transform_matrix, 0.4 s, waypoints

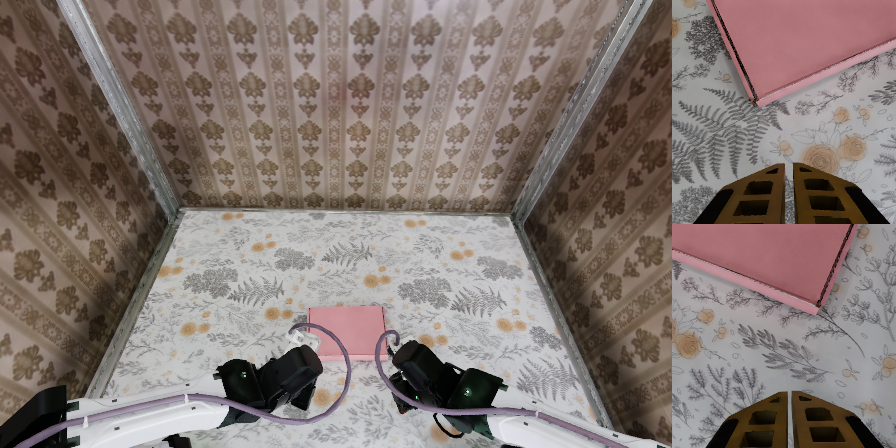R 180 -120 78, 42 29 -86, 44 -89 -8, 0. L 183 83 84, 48 -26 -84, -36 -93 8, 0. Camera -81 7 856, 67 2 -74, 3 -100 0
right matrix: 0.789 0.445 0.423 0.180 0.347 -0.892 0.291 -0.120 0.507 -0.083 -0.858 0.078; gripper: 0.000
left matrix: 0.800 -0.364 0.476 0.183 -0.266 -0.928 -0.263 0.083 0.537 0.084 -0.839 0.084; gripper: 0.000

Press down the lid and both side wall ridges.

right matrix: 0.746 0.398 0.535 0.183 0.320 -0.918 0.236 -0.128 0.584 -0.004 -0.811 0.076
left matrix: 0.773 -0.329 0.542 0.176 -0.275 -0.944 -0.180 0.096 0.571 -0.010 -0.821 0.074
